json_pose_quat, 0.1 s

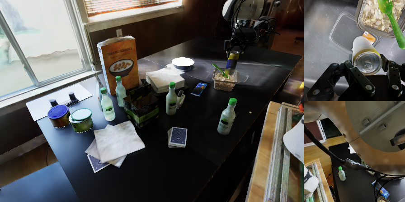R 361 -566 131, -1 -1 -100, 88 48 -1, 58. Camera 202 507 517, 48 -64 -59, -81 -58 -4
{"arm": {"position": [0.361, -0.566, 0.131], "rotation": [0.001, -0.512, -0.859, 0.005], "gripper": 0.058}}

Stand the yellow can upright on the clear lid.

{"arm": {"position": [0.364, -0.566, 0.130], "rotation": [-0.002, -0.511, -0.860, 0.000], "gripper": 0.018}}
